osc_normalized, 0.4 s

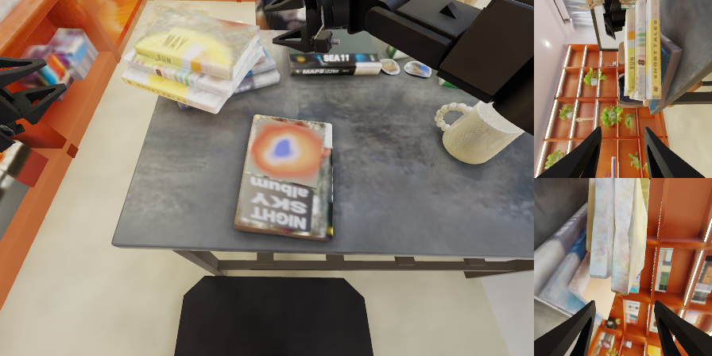R 704 16 117, 4 96 -26, 3 26 97, 59. L 532 379 128, 63 -78 -4, -3 4 -100, 42. Base. Camera 216 26 387, 47 0 -88, 1 -100 0

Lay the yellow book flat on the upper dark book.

[0.076, 0.043, -0.027, 0.011, 0.015, -0.019, -0.20, 0.000, 0.000, 0.000, 0.000, 0.000, 0.000, 0.15, 0.000, 0.000, 0.000]
